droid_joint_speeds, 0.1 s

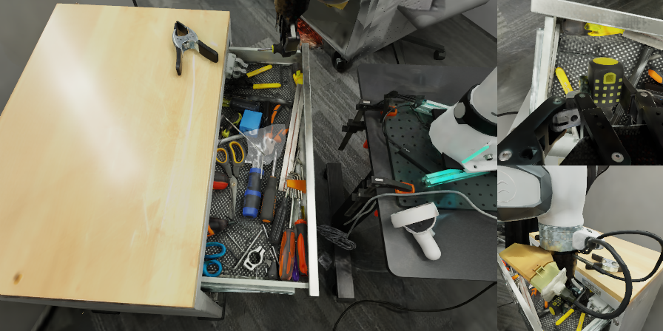R joints -14 3 -7 -142 -2 146 -31, 439 -168 -6, -1 -2 -100, -20 98 -2, 29. Camera 483 448 559, 3 -45 -89, -100 -8 1

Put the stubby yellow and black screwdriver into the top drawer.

[-0.01, 0.31, 0.04, 0.02, 0.03, 0.26, 0.01, 1.00]
